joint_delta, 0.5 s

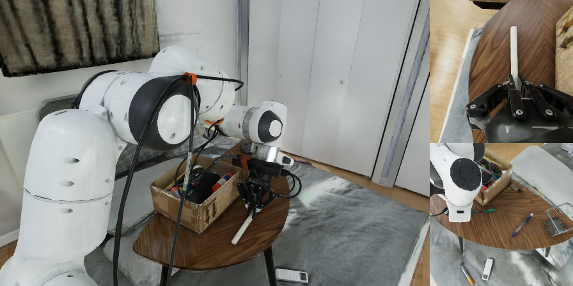R joints -3 20 -3 -103 -4 98 -7, 510 -69 15, -47 -3 -88, -6 100 -1, 14. Camera -49 -351 583, 72 53 -45, 57 -82 -5

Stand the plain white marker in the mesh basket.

R502439499572504428496486
